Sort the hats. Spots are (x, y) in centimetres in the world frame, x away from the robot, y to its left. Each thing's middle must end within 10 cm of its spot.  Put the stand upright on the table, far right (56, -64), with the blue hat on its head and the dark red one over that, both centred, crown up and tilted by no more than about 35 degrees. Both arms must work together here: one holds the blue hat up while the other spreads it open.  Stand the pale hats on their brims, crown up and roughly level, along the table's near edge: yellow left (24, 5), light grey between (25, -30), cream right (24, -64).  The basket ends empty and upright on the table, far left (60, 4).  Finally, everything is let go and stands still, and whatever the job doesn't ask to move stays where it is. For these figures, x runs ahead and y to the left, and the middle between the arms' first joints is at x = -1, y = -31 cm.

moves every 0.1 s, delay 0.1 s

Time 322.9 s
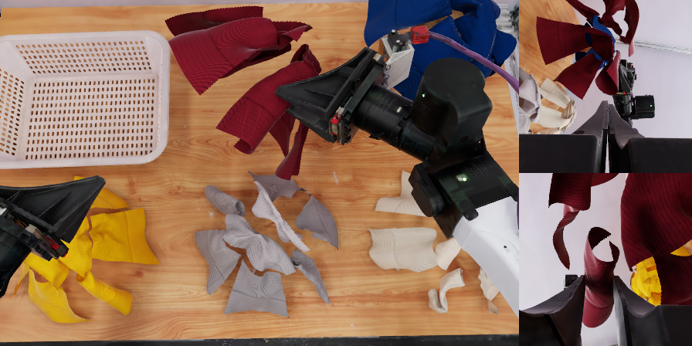C574 R508623316421521558519598491027 L452619284543525587512403522000

R516453461512500484490
R523450455515500477490
R526458452515501472490
R529482461514501466490
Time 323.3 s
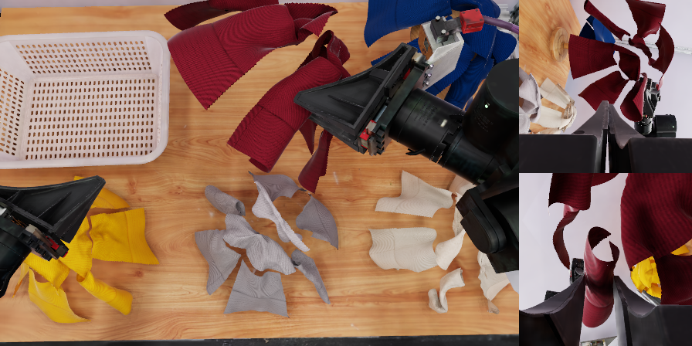C574 R514601303422519560529595508027 L452619284543525587512403522000

R532505471513502461490
R533526484512503458490
R534535493512503457490
R534535497513503458490
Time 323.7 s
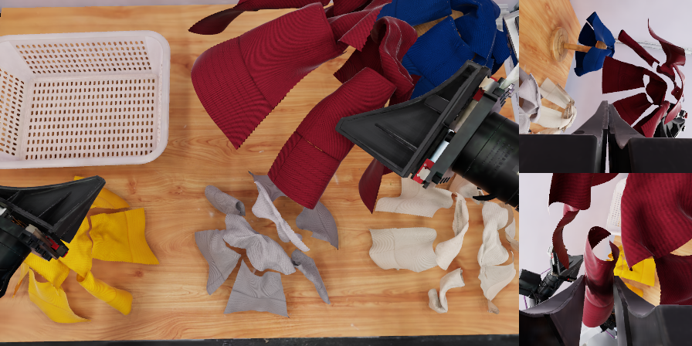C574 R522591292429526566554579527027 L452619284543525587512403522000

R534529498515502460490
R532522498516502464490
R529516499515501468490
R522513501512501474490
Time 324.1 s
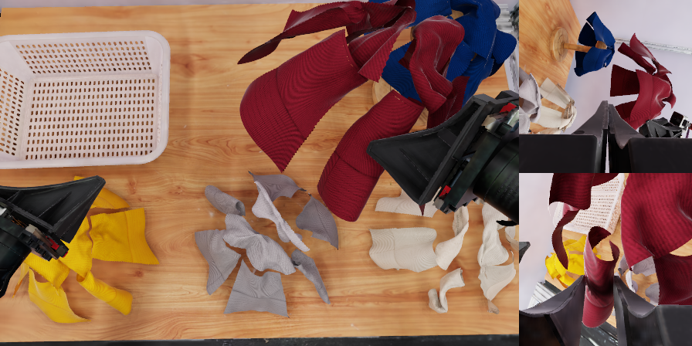C574 R531596289441536572577552537027 L452619284543525587512403522000

R516513504509500479490
R509513506504501485490
R505513507501501490490
R502512507500501493490
